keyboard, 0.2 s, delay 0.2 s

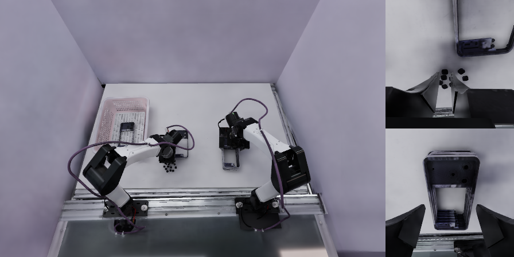R 203 888 430, 0 97 26, 100 1 -4, 91. L -118 941 374, 3 97 26, 100 -1 -8, 21. Camera 961, 0 85 52, 100 -1 0

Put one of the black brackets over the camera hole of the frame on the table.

L> x1
